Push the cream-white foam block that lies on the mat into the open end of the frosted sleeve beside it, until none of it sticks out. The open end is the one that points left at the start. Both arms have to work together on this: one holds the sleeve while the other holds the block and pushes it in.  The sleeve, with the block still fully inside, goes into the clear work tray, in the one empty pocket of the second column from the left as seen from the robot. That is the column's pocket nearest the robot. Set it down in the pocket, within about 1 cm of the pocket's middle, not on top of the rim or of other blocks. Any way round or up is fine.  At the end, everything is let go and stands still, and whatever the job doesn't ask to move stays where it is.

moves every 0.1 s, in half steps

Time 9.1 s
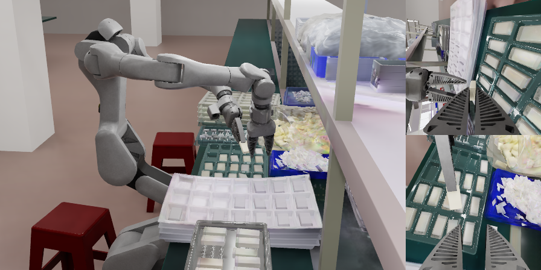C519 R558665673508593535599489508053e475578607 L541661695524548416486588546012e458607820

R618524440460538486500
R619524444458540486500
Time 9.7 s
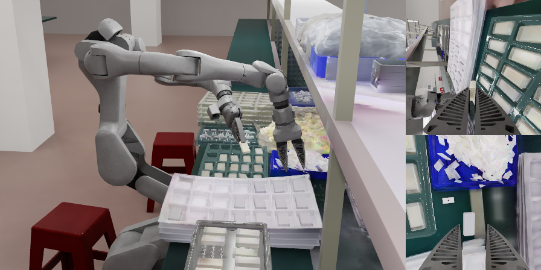C519 R588673658525597496595474480054e487582635 L541661695524548416486588546012e458607820

R507554493494504501500
R500550498
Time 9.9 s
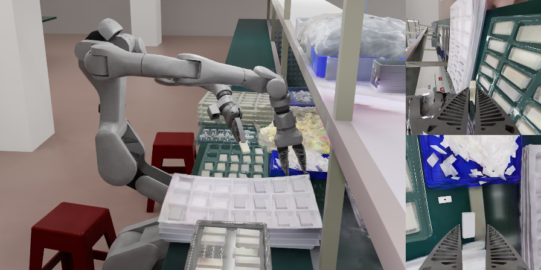C519 R588678657525597495594474479054e487585639 L541661695524548416486588546012e458607820

R498530500
R498514498
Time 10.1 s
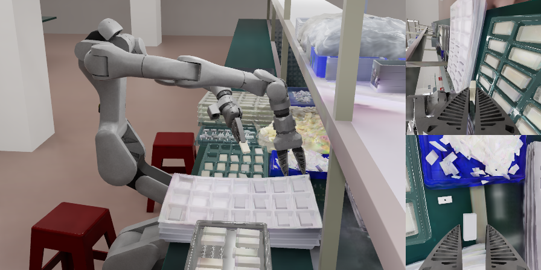C519 R588680657525597495595475480054e487587640 L541661695524548416486588546012e458607820

R500504498
R500504498
R502504496
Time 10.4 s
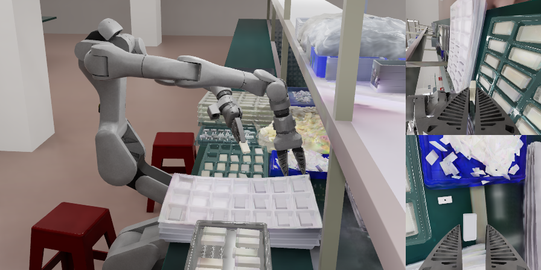C519 R588680657525597494595475480054e487587640 L541661695524548416486588546012e458607820

R500504498
hold
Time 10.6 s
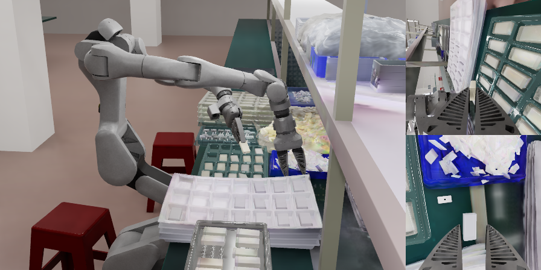C519 R588681657525597494595474480054e487587640 L541661695524548416486588546012e458607820

hold
hold
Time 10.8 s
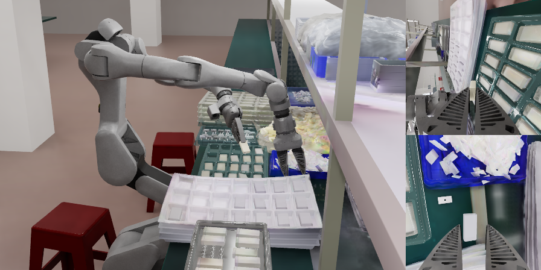C519 R588681658525597494595474480054e487587640 L541661695524548416486588546012e458607820

hold
R500510498
R500520498502502502500
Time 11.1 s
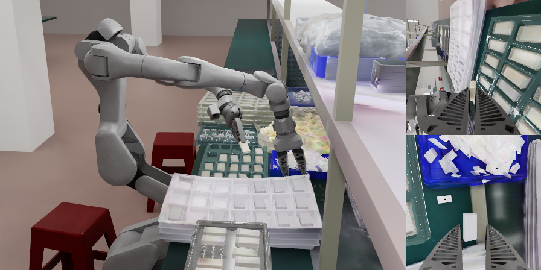C519 R588681657525597494595474480054e487587640 L541661695524548416486588546012e458607820

R498522502
R499520506
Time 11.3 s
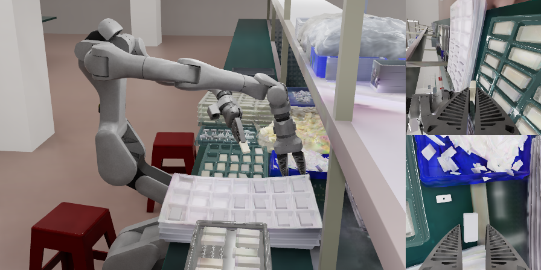C519 R588684656524597494595475479054e487589642 L541661695524548416486588546012e458607820

R499518506
R501516506
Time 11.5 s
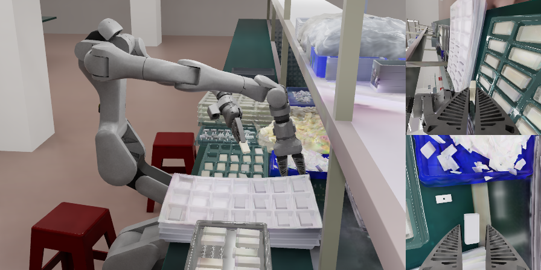C519 R588686656524597494595475479054e486591643 L541661695524548416486588546012e458607820

R501514506500500500495
R501514508500500500495
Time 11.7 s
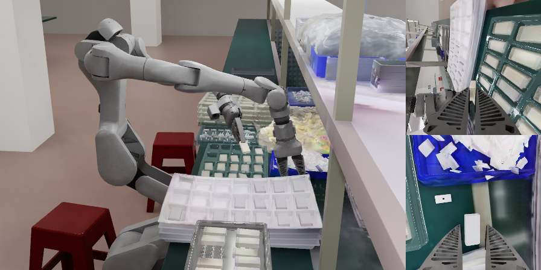C519 R588687656524597494594475479051e486592644 L541661695524548416486588546012e458607820

R501514508502498500492
R501512506
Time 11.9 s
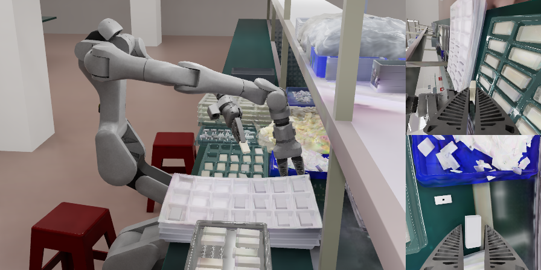C519 R588689657524597494595475479046e486593645 L541661695524548416486588546012e458607820

R500508504502500500491
R500506504500500500493
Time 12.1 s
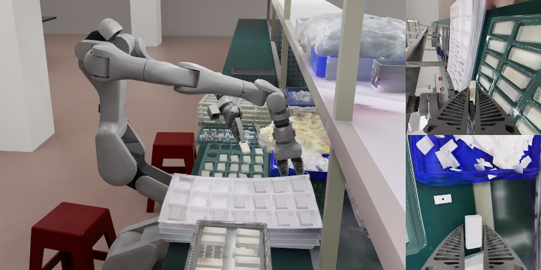C519 R588690657524597494595475479039e486593645 L541661695524548416486588546012e458607820

R501502506500500500484
R501500506502500500488
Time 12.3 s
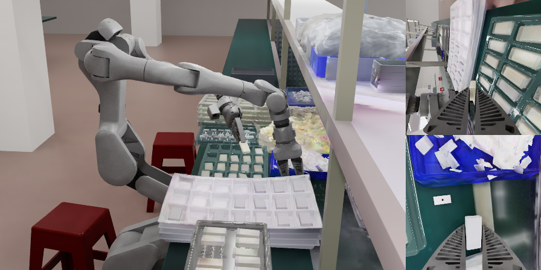C519 R588690657524597494594475479035e486594646 L541661695524548416486588546012e458607820

R498500504502500500491
R500500504500500500491
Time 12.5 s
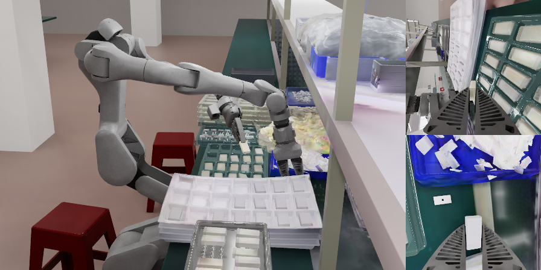C519 R588690657524597494594475479035e486593645 L541661695524548416486588546012e458607820

R500500504500500502492e499502508
R498500504
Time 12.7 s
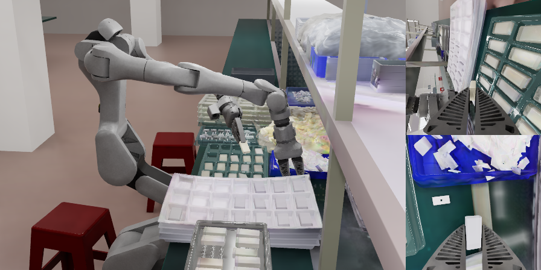C519 R588689657525597494594475479035e486594646 L541661695524548416486588546012e458607820

R500500500500500500490
R500500500500500500490
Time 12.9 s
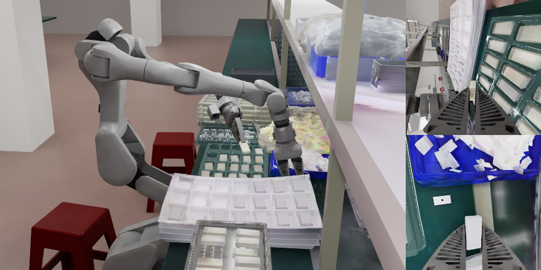C519 R588690657524597494595475479035e486594647 L541661695524548416486588546012e458607820

R500498496
hold
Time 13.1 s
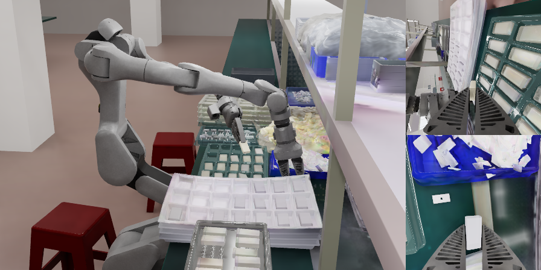C519 R588689656524597493594475478035e486594647 L541661695524548416486588546012e458607820

hold
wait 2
R501486506
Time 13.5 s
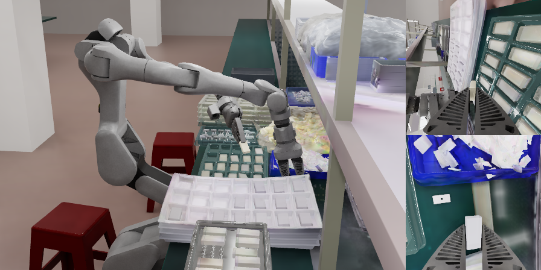C519 R588689657524597494595475479035e486594647 L541661695524548416486588546012e458607820

R501472510
R503430510
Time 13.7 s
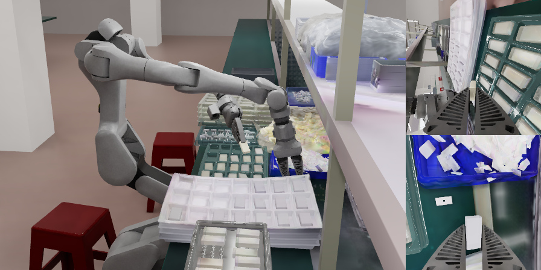C519 R588688658524597494595476479035e486593646 L541661695524548416486588546012e458607820

R501398510502500500490
R456414519520484498490
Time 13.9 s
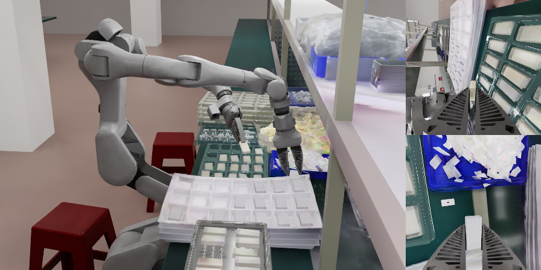C519 R586678660523597496595477481035e487586639 L541661695524548416486588546012e458607820

R409446532536468498490
R365470534550456501490e410486274
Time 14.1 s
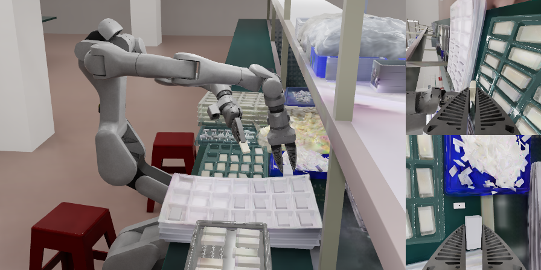C519 R578675665522597510597479489035e483582623 L541661695524548416486588546012e458607820

R343478538558450500490e382518293
R346492530554454500490e380538346
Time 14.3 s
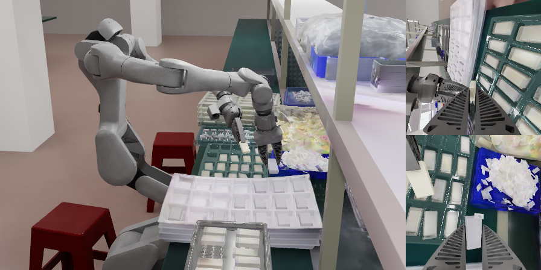C519 R563673670519593532598479503034e473584605 L541661695524548416486588546012e458607820

R368506522545462503490
R414504521528476503490
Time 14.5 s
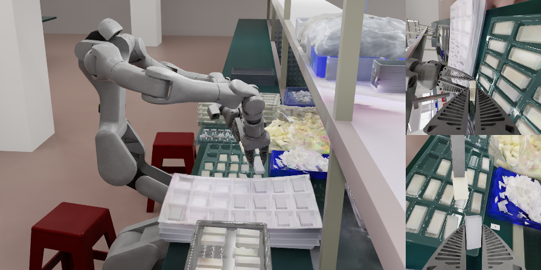C519 R552673672513587547597479512034e464587597 L541661695524548416486588546012e458607820

R450496521516486502490
R476486525508494501490
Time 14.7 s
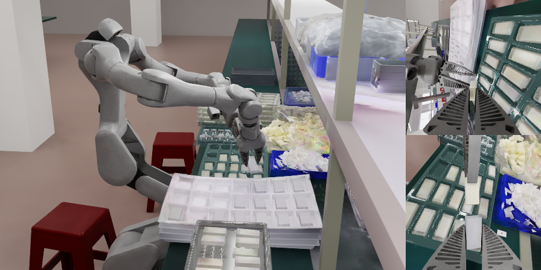C519 R547673674510585551597479515034e462588595 L541661695524548416486588546012e458607820

R489484525
R496488517
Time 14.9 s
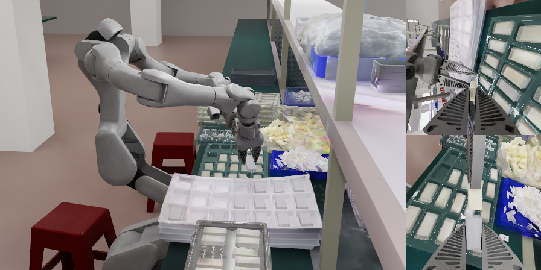C519 R546672677509585552597480516034e461588595 L541661695524548416486588546012e458607820

R503490506
R506492501
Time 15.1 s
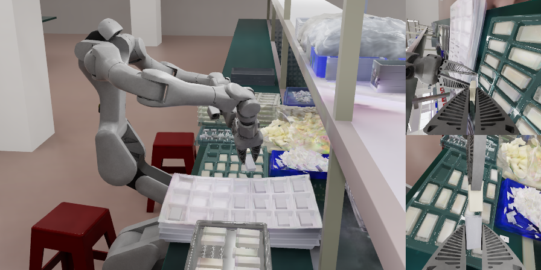C519 R545672677509585552597480516034e462588595 L541661695524548416486588546012e458607820

R506492499
R506492499
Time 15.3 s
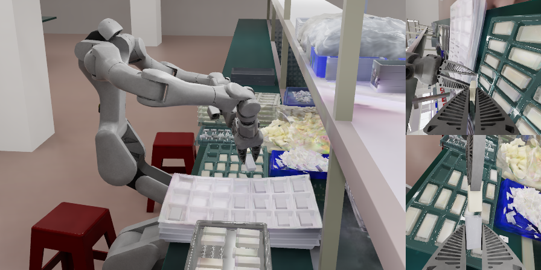C519 R546672677510585552597480516034e462588595 L541661695524548416486588546012e458607820

R504494500
R502496500
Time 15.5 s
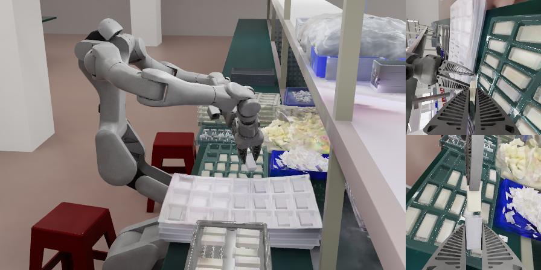C519 R546671677510585552597479515034e461588595 L541661695524548416486588546012e458607820

hold
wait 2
R501498506
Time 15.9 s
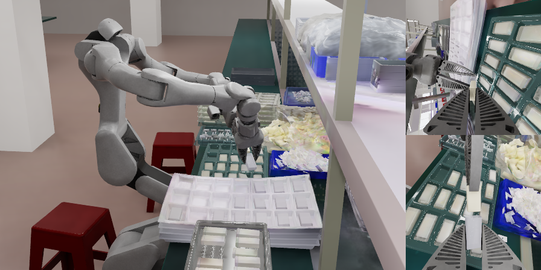C519 R546671677510585552597479515034e462588595 L541661695524548416486588546012e458607820

R501498510504500502490
R499498512
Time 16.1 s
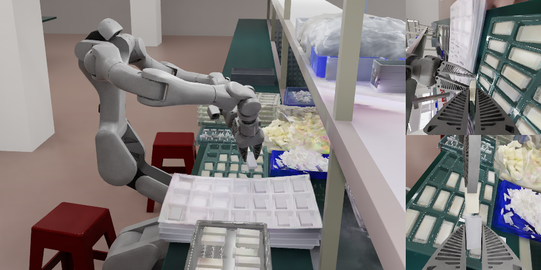C519 R547670678510584553597479514034e462588595 L541661695524548416486588546012e458607820

R495500509
R493502507
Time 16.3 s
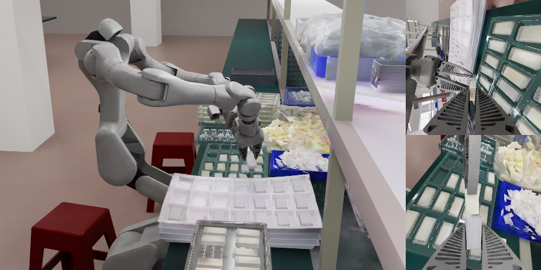C519 R546670679510584553597479515034e462588595 L541661695524548416486588546012e458607820

R496502502
R498502500
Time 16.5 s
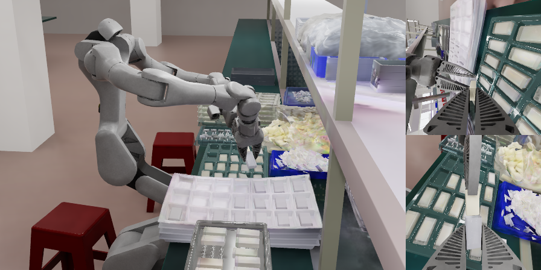C519 R546670679510584553597479515034e462588595 L541661695524548416486588546012e458607820

R498504500
R498504500
hold
R496502502
R496502502
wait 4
R500500502502500500490
R498500502
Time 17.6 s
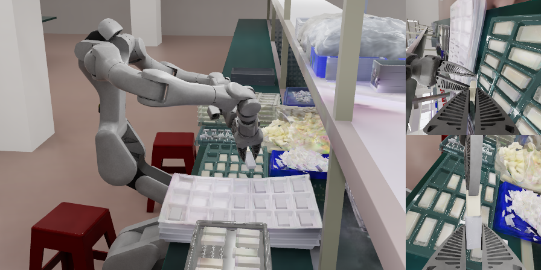C519 R546671679509584554597480515034e462588595 L541661695524548416486588546012e458607820

R500498504
R499496506
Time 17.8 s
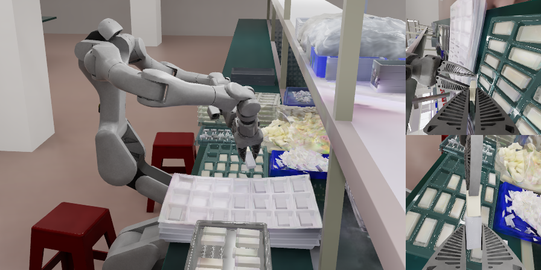C519 R546670680509584554597480515034e462588595 L541661695524548416486588546012e458607820

R499494506
R501494506
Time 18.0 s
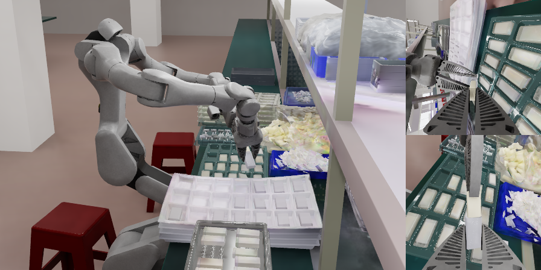C519 R545671680509584554597480514034e462588595 L541661695524548416486587546012e458607820

R501492506
R501492506
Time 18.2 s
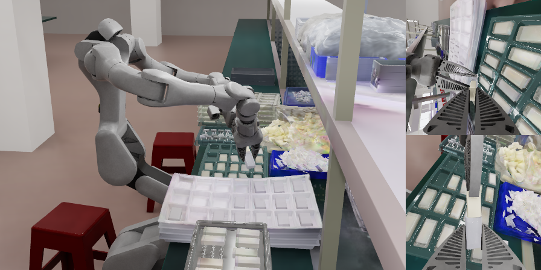C519 R545671680510584554597480514034e462588595 L541661695524548416486587546012e458607820

R501494506
R501494506
R501492506
R501494506
R500494504
R500494504
R501494506
R501494506
R500496504
R500496504
R500496504
R500496504
R500496504
R502500498
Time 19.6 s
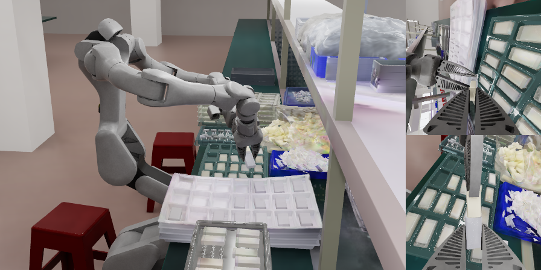C519 R545670680510584554597480514034e462588595 L541661695525548416486588546012e458607820

R503504492
R505506489502498498490
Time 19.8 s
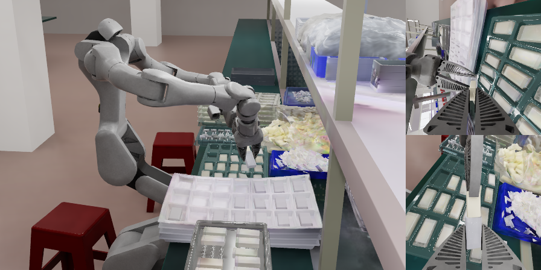C519 R546670680510583555597479515034e462588595 L541660695525548416486588546012e458607820

R505508487
R503508490
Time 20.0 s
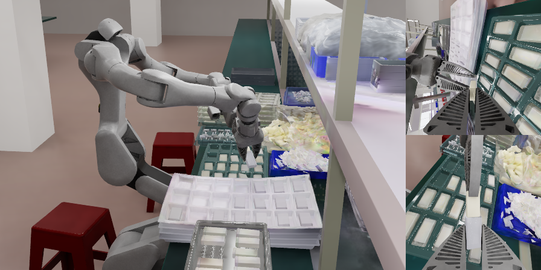C519 R546670680510583555596478515034e461588595 L541661695525548416486588546012e458607820

R499508492
R498506496
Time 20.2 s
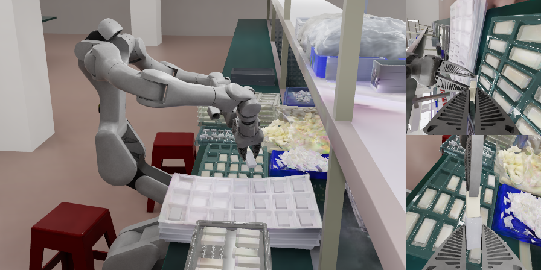C519 R546670680510583555596478515034e461588595 L541661695525548416486588546012e458607820

R500504496
R502502496
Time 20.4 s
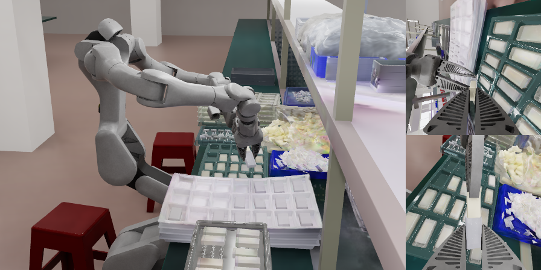C519 R546670680510583555596478516034e461588595 L541661695525548416486588546012e458607820

R502502498
R500500500
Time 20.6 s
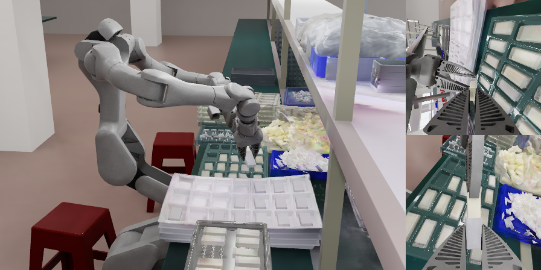C519 R546670680510583555596479515034e461588595 L541661695525548416486588546012e458607820

R500498502
hold
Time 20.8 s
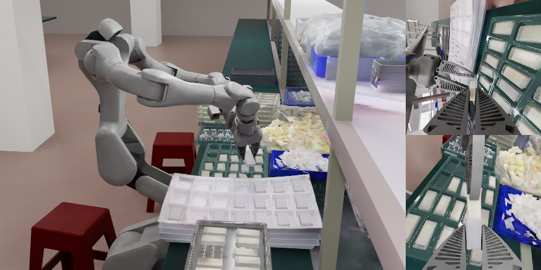C519 R545669681510583555596478516034e461588595 L541661695524548416486588546012e458607820

R504502496
R504502496
R503502494
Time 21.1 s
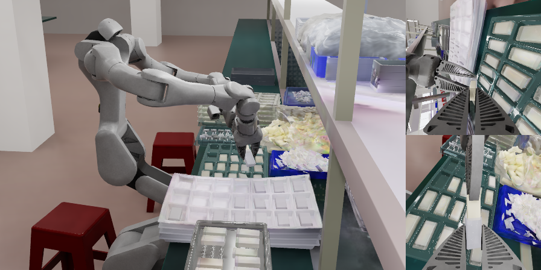C519 R545669681510583555596479515034e462588595 L541661695524548416486588546012e458607820

R504502496
R502502496
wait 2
L502502498
